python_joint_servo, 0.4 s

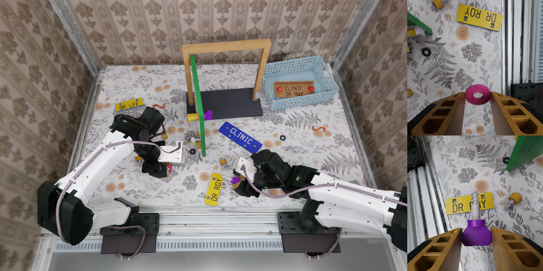R joints 56 53 23 -17 -12 -7, 122 -67 95, 20 67 -71, 93 -36 -8, 33. L joints -27 69 57 -73 19 65, 152 171 148, -8 -32 -94, -100 4 7, 31. Camera -181 22 950, 49 3 -87, 0 -100 -3
right.servo_j([0.973, 0.921, 0.400, -0.292, -0.216, -0.118])
right.gripper.move(0.033)
left.servo_j([-0.476, 1.205, 0.991, -1.276, 0.326, 1.128])
left.gripper.move(0.031)

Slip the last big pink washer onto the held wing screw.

right.servo_j([1.006, 0.937, 0.474, -0.036, -0.365, -0.097])
right.gripper.move(0.000)
left.servo_j([-0.421, 1.096, 1.156, -1.433, 0.616, 1.204])
left.gripper.move(0.000)
